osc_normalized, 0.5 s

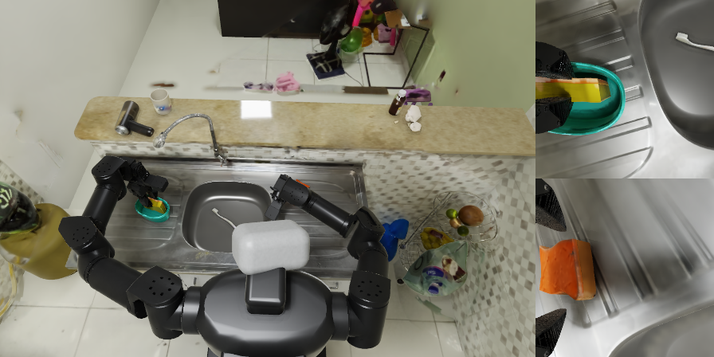R 587 -105 131, 44 -25 -87, 51 86 1, 92. L 493 486 180, 0 -6 -100, -95 31 -2, 18. Camera -172 -10 1349, 57 2 -82, 4 -100 0

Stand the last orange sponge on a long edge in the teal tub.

[0.038, -0.021, -0.076, -0.009, 0.012, -0.005, -0.14, 0.004, -0.002, -0.078, -0.001, -0.011, 0.000, 0.92]
